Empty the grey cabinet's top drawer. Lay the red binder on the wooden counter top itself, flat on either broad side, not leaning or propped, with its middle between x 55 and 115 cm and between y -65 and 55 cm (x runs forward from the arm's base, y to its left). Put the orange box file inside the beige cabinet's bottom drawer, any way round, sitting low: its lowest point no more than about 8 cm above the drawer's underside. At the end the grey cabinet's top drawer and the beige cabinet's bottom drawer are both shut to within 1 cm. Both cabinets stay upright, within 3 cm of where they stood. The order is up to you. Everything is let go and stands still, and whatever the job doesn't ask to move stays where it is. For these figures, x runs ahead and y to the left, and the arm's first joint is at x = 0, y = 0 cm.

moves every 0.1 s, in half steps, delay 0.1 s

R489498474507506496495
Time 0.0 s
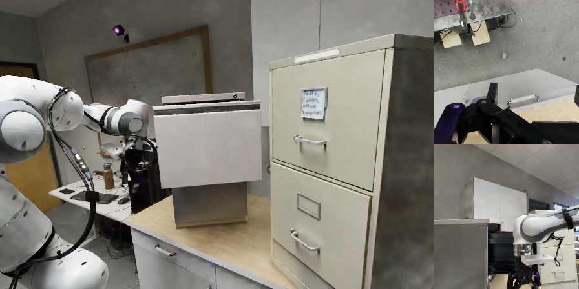C512 R402587470479598496432488572083e388512356

R478496448515512492495
R472494433520516489500
R480490413526522489494
R494490400531526488494
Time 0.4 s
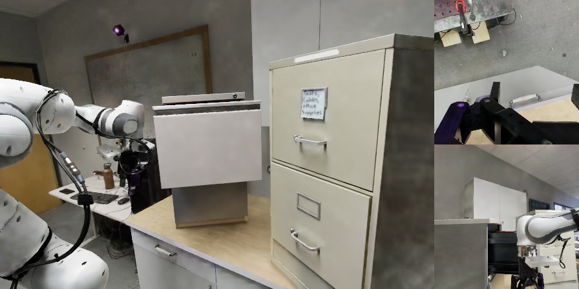C512 R400587466481598500434487574077e385514349

R505494406529526492500
R527498410530526496495
R545502417531528501495
R552504430528526504500
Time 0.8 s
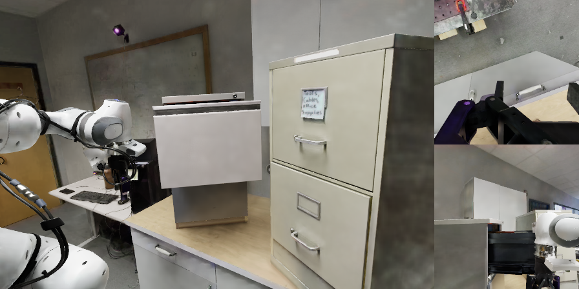C512 R401586453486598513441481578069e377523330

R564506439527524506500
R573506449525522507500
R571506456523518507500
R580506461521516508492
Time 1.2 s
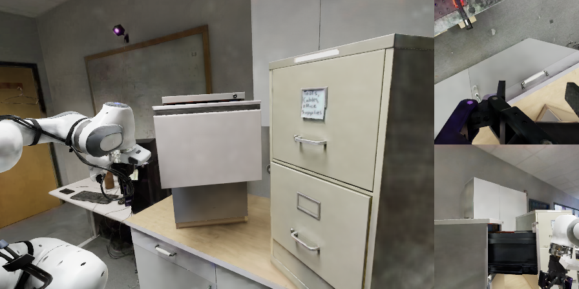C512 R410587445485595525451470582067e372533319

R586508463521516508492
R583508466519514506495
R589508466517514505500
R592508464517514505500
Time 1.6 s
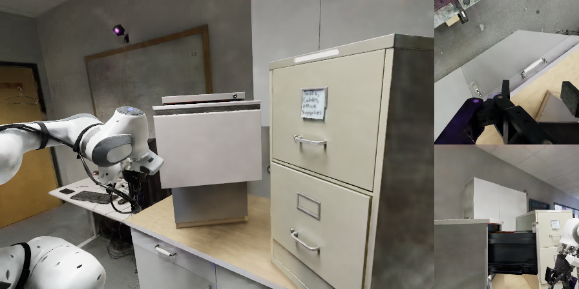C512 R422587440481592535460460582059e369537316

R587508467515514505500
R589510468515514505492
R593510469515514505492
R588512470513514504495
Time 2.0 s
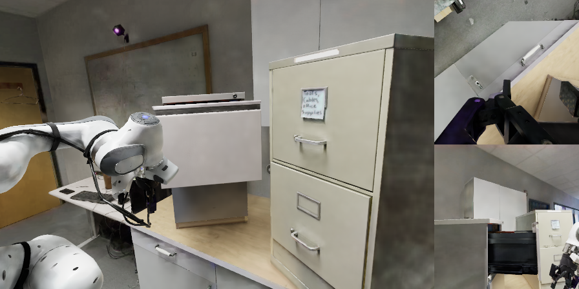C512 R434588436480587545468451581054e367537317

R592514471513514506500
R596516470515514506500
R591516473513514506500
R594516469513514506492
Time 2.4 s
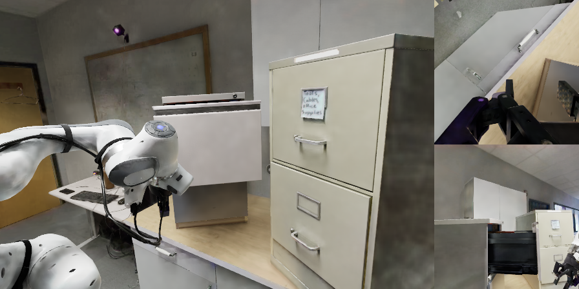C512 R446589432481582554476443579051e368536318

R599514469513514506492
R594508471513514506494
R599506469513514506500
R601506469514516508500e540456535
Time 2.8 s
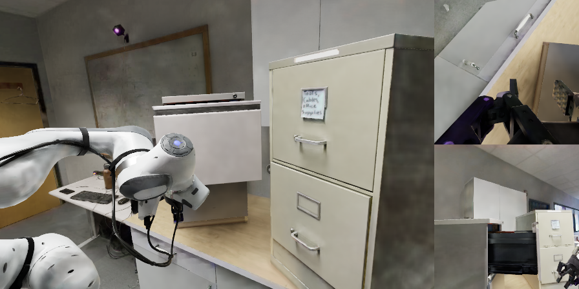C512 R458592428482577561484436575043e371532320

R594506471514514508500e540458535
R598506471516516509492
R601508469517516507492
R596506472517516507495
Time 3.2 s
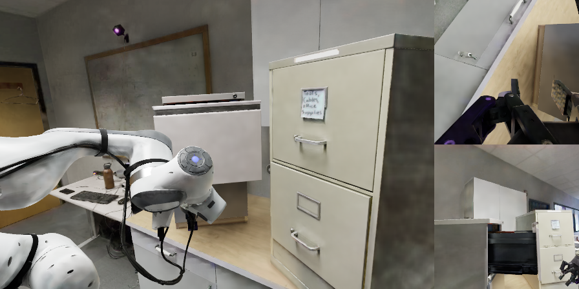C512 R470593424484571568493430571037e376528322

R596506472517516507500
R599506475519516508500
R592504477517516505500
R597506476517516505500
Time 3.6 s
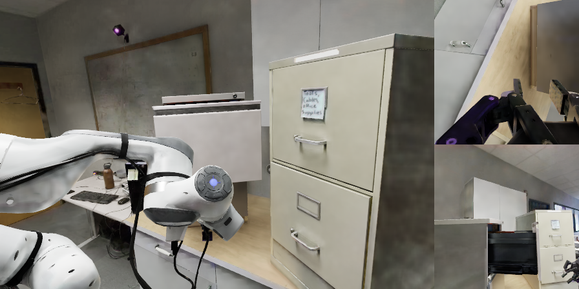C512 R483595419488564576501424565035e382525324

R599506475519516506500
R595506476517516505500
R598508472517516505500
R600510471517518505500
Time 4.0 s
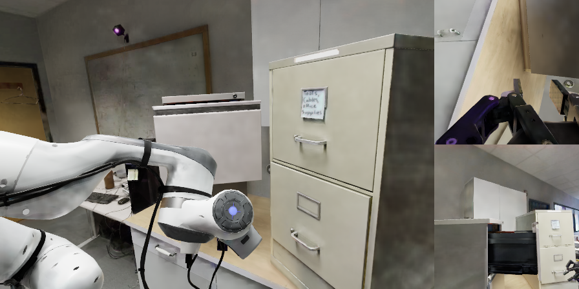C512 R495597415493556583509418556035e391523325

R593508473517516505500
R598510471518516503500
R601510469518518503500
R594508471516516503500
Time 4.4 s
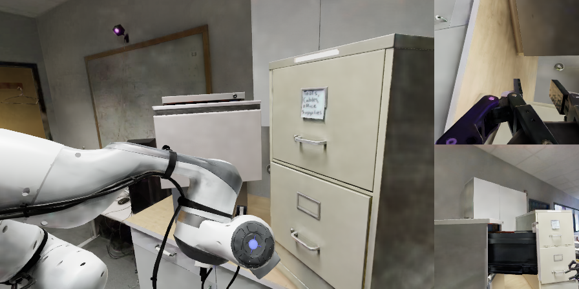C512 R507599410499548588517413547035e400523325

R596508470518518503500
R599508469518518503500
R594508469518516503500e569512499
R597508468518518503500
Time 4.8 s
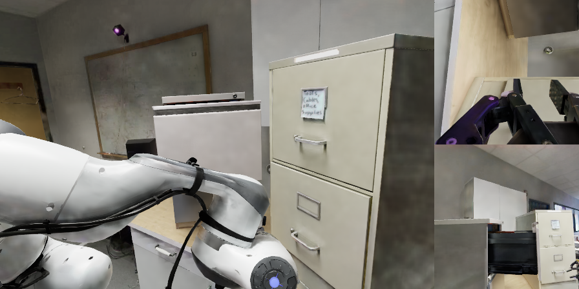C512 R519601406506539592523410537035e409524324

R594506469518518503500
R588504470518516503500
R566500480515512500500
R559496484515510500500
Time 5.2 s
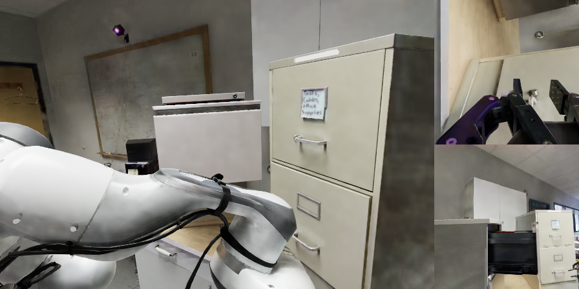C512 R530604401512533593528408529035e417526323

R554494487516510501500
R552494486516510501500
R550494487517508499500
R545494490515508498500
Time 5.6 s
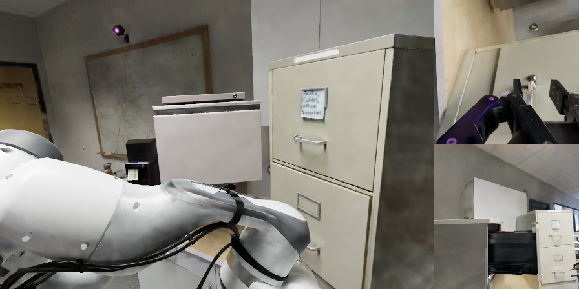C512 R536605399516530594530408524035e421529320

R540492493513508500500
R537492494513506500500
R535492494513506500500e519532472
R538494492513506500500
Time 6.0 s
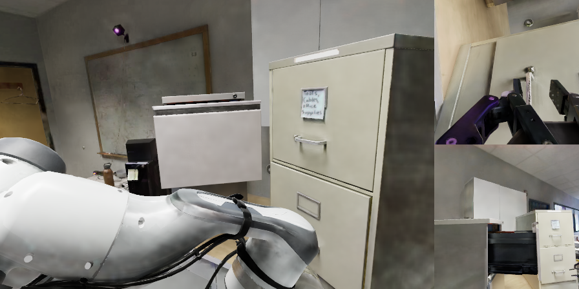C512 R539605397518527595530407521035e423532318

R533494495511506499500
R528494496511504499500
R521492498508504500500
R519492499506504500500
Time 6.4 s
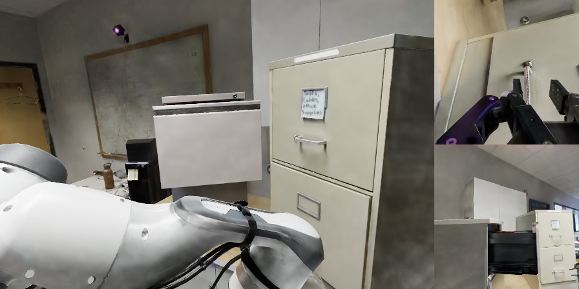C512 R541606396519525595531407518035e425534316

R517494499506502500500
R516494501506502500500
R515494500506502500500
R511496499
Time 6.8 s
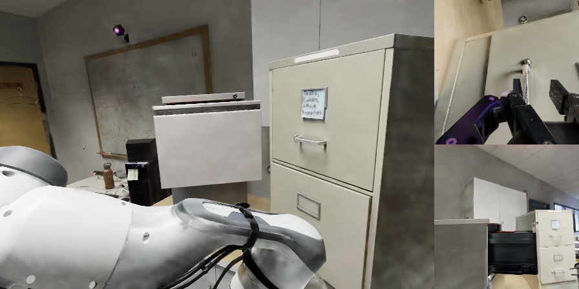C512 R543605396520524595531406517035e425535316

R506496500
hold
hold
hold
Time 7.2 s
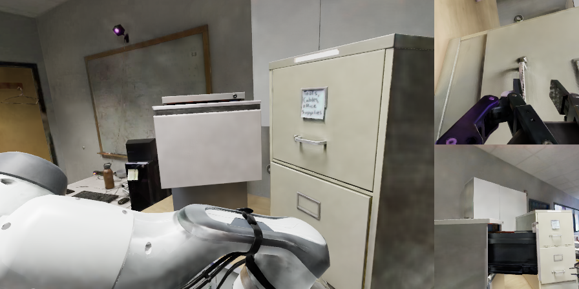C512 R544605396521521596531406514035e426536314

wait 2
R512514524
R524526547
R531534563
R533532566
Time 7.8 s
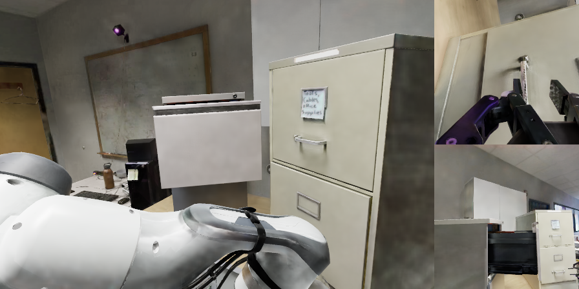C512 R546607399521522595531406515035e428537315

R531524557
R527518541
R523512528
R516506515
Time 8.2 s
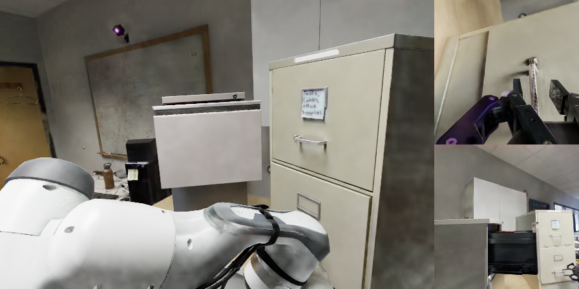C512 R549611409520523595532407516035e436540316

R515504513
R514502510
R513502512
R513502514
